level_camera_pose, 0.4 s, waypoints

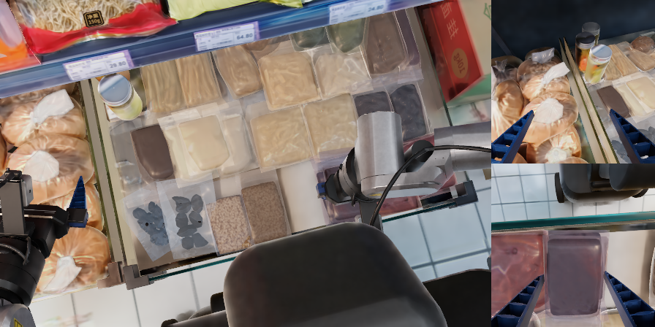R 202 1052 128, 1 100 -8, -98 0 -20, 78. L -332 885 125, 3 57 82, 100 2 -5, 101. Camera 1099, 0 98 17, 100 0 0
R551763282501600492402500480078 L417721281503557582600502495101

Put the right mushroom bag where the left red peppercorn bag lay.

R546751281501600492402500480078
